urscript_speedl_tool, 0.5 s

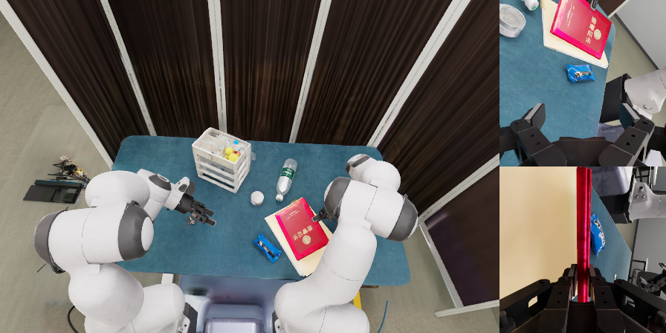R 310 1132 476, -80 50 -33, -47 -86 -19, 13. L -123 1070 447, 81 54 -25, 22 -66 -72, 85. Camera 1229, 2 84 54, 100 -2 0

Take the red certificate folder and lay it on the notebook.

speedl(in_tool([0.000, -0.067, -0.005, 0.42, 0.00, 0.00]), a=5) # right
rq_move(119) # right
speedl(in_tool([0.062, -0.020, 0.064, 0.19, -0.47, 0.50]), a=5) # left
rq_move(0) # left
